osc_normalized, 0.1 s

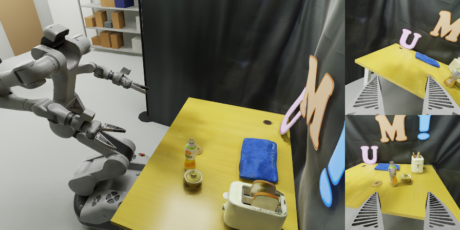R 215 -262 224, 93 -1 -36, -2 -100 -3, 119. L 217 259 224, 93 0 -37, 12 -94 31, 119. Base. Camera 613 -1060 954, -13 81 -56, 99 16 0

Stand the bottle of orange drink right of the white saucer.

[0.000, 0.000, 0.000, 0.000, 0.000, 0.000, -0.98, 0.000, 0.000, 0.000, 0.000, 0.000, 0.000, -0.98, 0.024, -0.021, 0.007]
